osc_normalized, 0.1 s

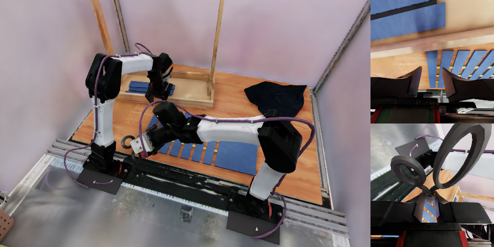R 58 148 162, -26 82 -52, 47 57 67, 26. L 358 206 61, 17 0 -99, 0 -100 0, 60. Camera -325 -133 810, 61 18 -77, 28 -96 0

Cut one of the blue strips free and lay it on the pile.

[0.000, 0.000, 0.003, 0.000, 0.000, 0.000, 1.00, 0.002, -0.001, 0.004, 0.000, 0.000, 0.000, -0.34]
